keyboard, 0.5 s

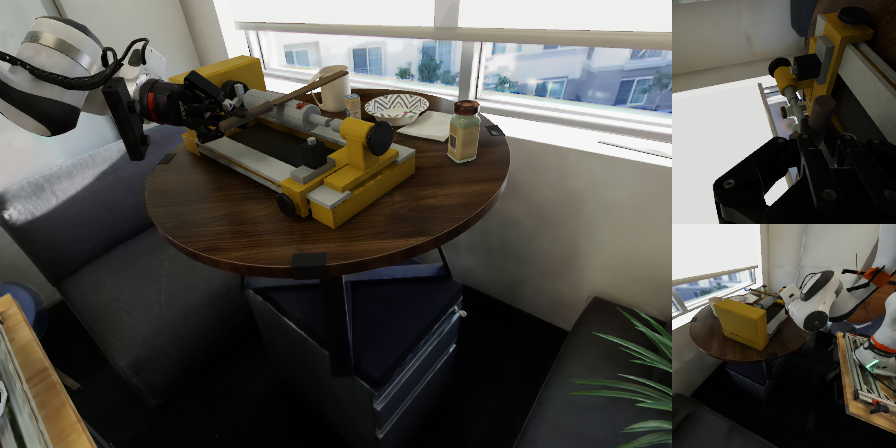R -193 230 629, 95 22 -20, -18 96 21, 20. Camera 370, -7 60 79, 99 11 0

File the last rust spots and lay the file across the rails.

> a7 r29 s6 x20
